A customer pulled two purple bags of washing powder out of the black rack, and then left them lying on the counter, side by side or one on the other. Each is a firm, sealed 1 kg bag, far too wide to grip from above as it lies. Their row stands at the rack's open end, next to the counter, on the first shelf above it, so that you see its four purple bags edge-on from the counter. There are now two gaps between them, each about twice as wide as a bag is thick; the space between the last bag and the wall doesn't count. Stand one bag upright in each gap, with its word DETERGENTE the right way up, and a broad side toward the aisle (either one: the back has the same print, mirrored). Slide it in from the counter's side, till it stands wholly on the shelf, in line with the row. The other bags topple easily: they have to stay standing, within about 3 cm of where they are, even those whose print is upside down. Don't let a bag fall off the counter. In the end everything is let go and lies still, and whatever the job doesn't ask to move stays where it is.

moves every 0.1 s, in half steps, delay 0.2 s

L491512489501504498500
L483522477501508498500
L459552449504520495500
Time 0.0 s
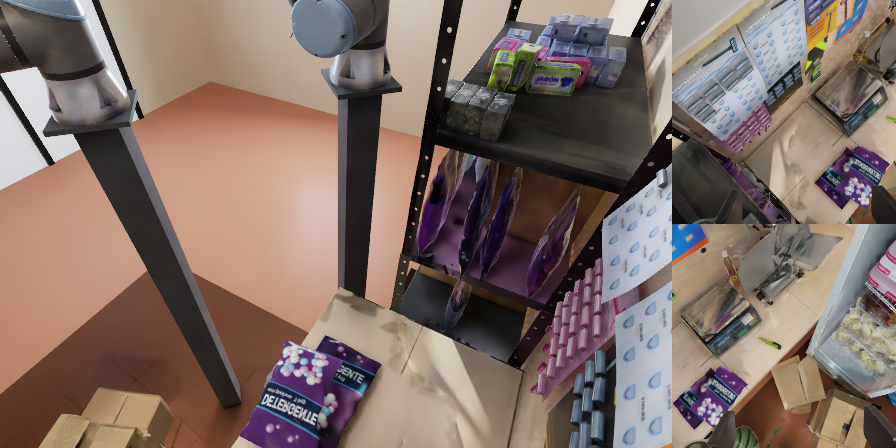C544 R380497345513589457404501473087 L558494395514588454404501472088

L437580422505532494500
L417606397508542491500
L403624380509548489500
L392636370509552489500
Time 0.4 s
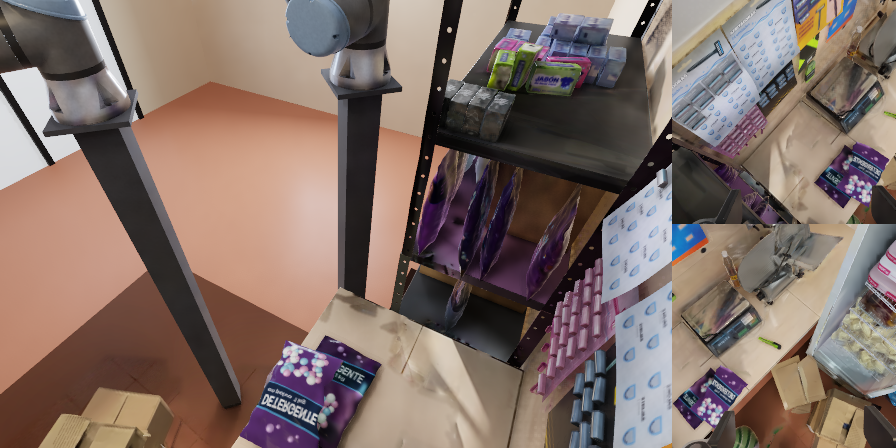C544 R380497345513589457404501473087 L554499390512588455402502479088

L386642365509554489500
L383646363509556489500
L382646361510556488500
L383646363510556488500
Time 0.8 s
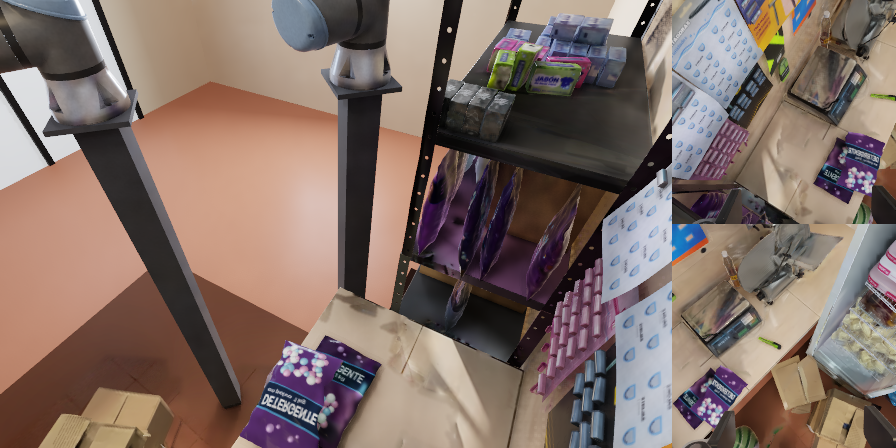C544 R380497345513589457404501473087 L542514375506590456400507501088

L383648363510556488500
L388652369510556488500
L394656375510556488500
L405662387509556487500
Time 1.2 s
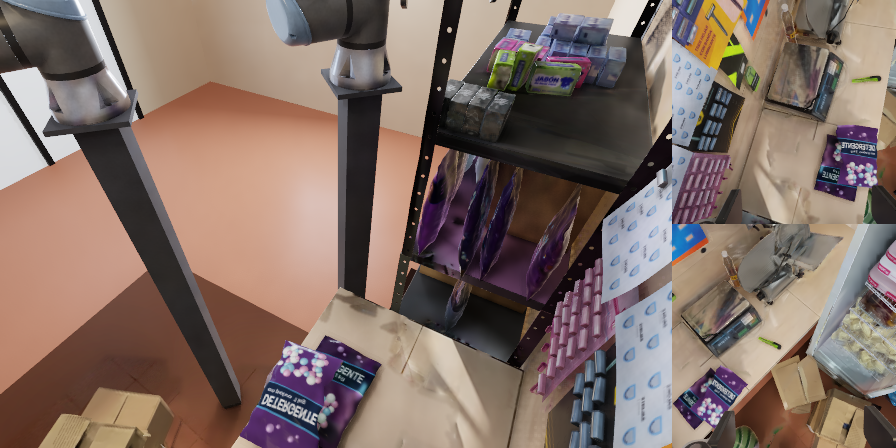C544 R380497345513589457404501473087 L529531358501591459404511524088

L416668396508556488500
L430676413508558488500
L441684425509558489500
L456694441510558488500
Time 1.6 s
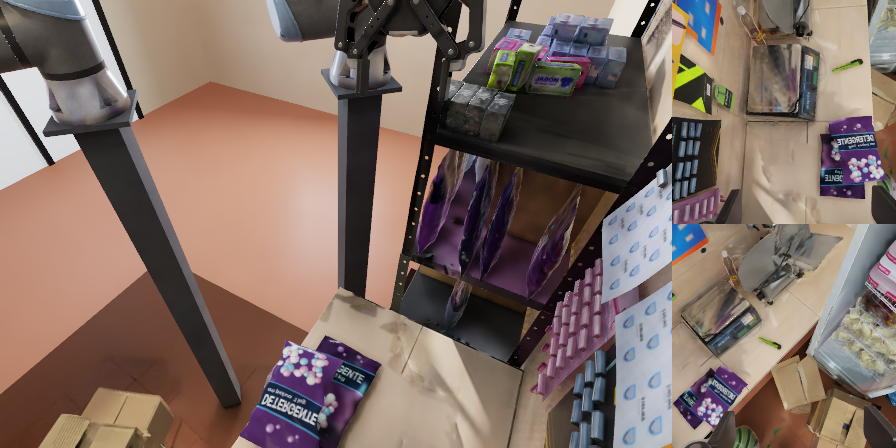C544 R380497345513589457404501473087 L517551344496593463412514546088

L468702454510556488500
L481712470510556488500
L492720482510556488500
L498728493510556488500
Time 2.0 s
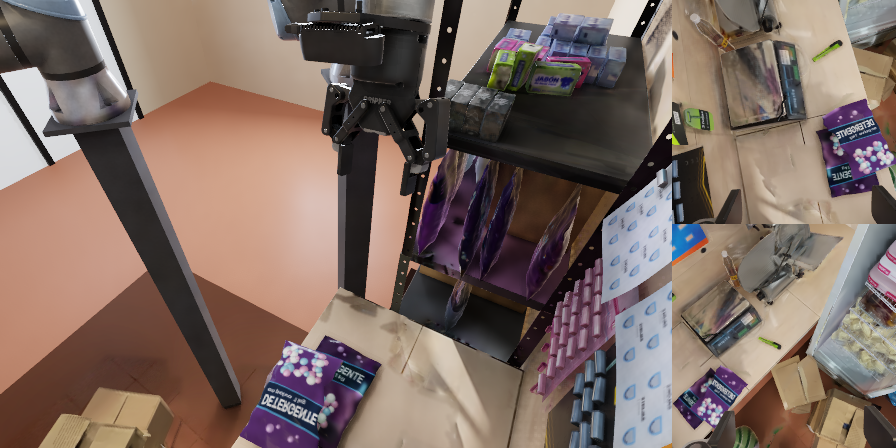C544 R380497345513589457404501473087 L511573336492595469427516566088

L504730498510558488500
L506732502509558489500
L507732504509558489500
L510732503509556489500
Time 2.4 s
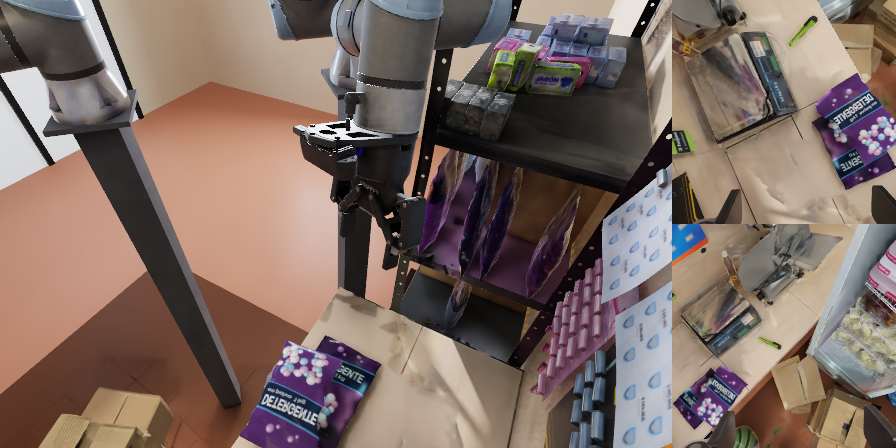C544 R380497345513589457404501473087 L511600334491596475445516582088

L511732502508556488500
L511732502509556487500
L513732503509556487500
L511732502510556488500
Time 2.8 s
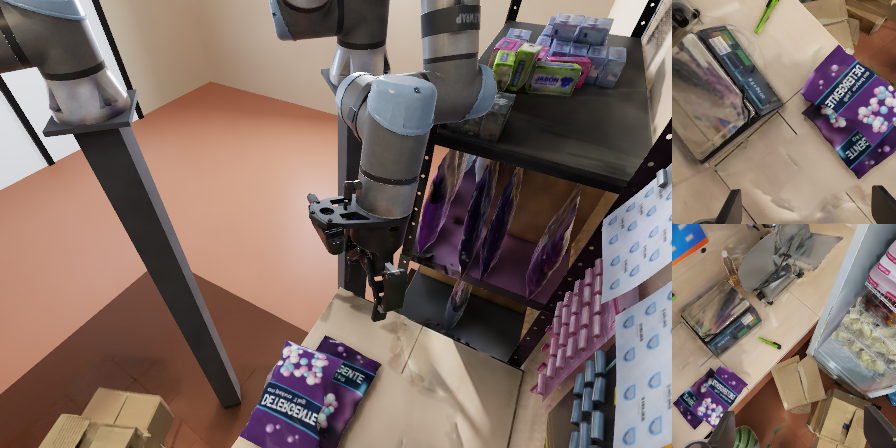C544 R380497345513589457404501473087 L512628334490598481467515593088

L510732503510556488500
L510732503510556488500
L510732503510558488500
L510732503510558488500
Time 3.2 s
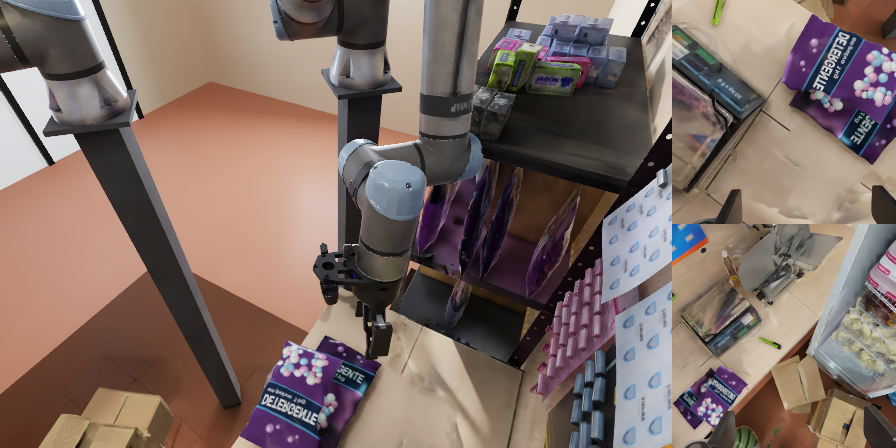C544 R380497345513589457404501473087 L514655334491599487490512599088

L510734503510558488500
L510734503509556489500
L510734503509556489500
L509728505509554489500
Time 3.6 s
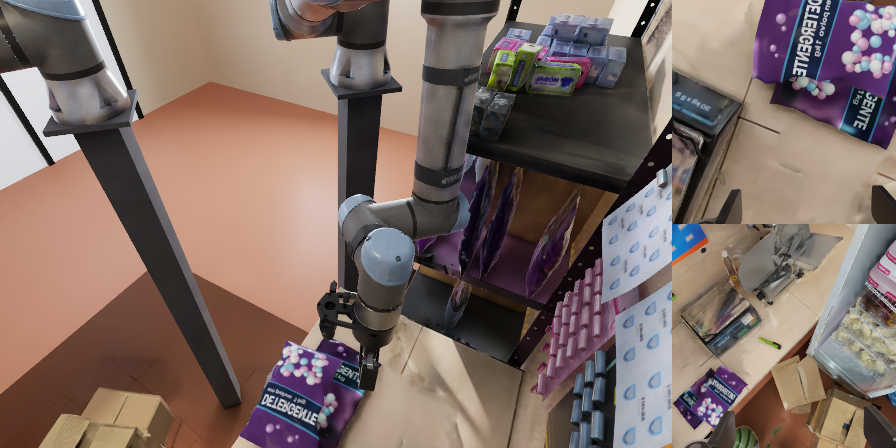C544 R380497345513589457404501473087 L515683334494600493514508599088

L509722505509554489500
L508684507508546491500
L506648505507536492500
L503598505505524494500
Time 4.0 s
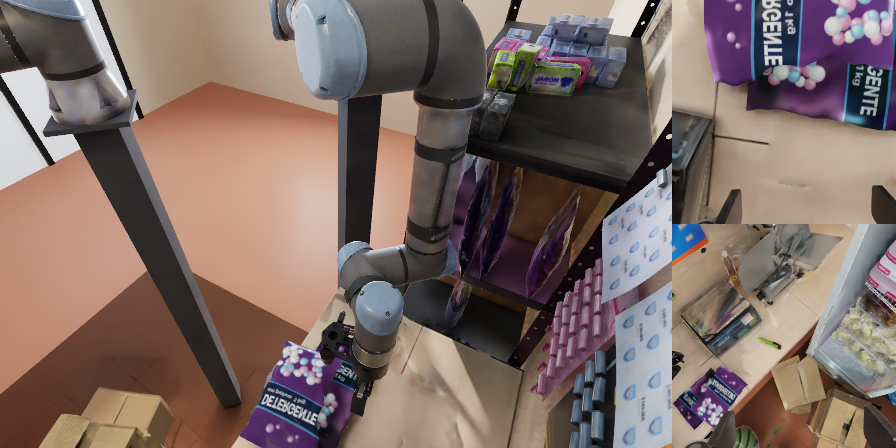C544 R380497345513589457404501473087 L516710334497600498536503593088

L502560504503514497500
L500532503501508498500
L500516503
L499508502
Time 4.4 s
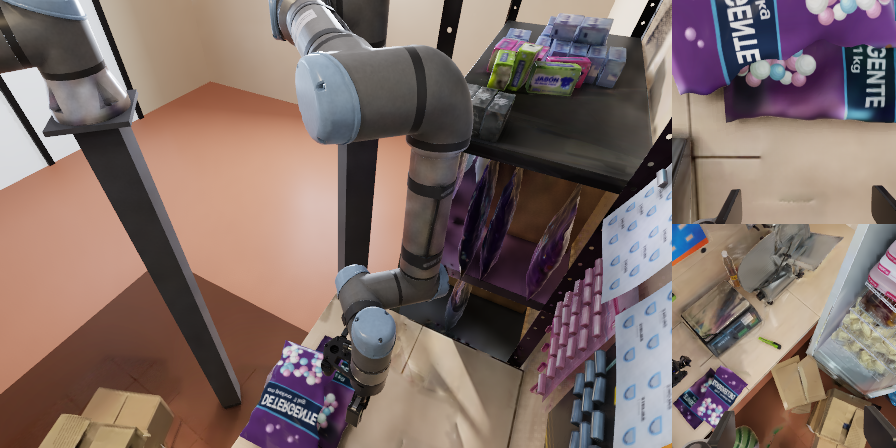C544 R380497345513589457404501473087 L517724335500600500547500588088

L499506502
hold
hold
hold
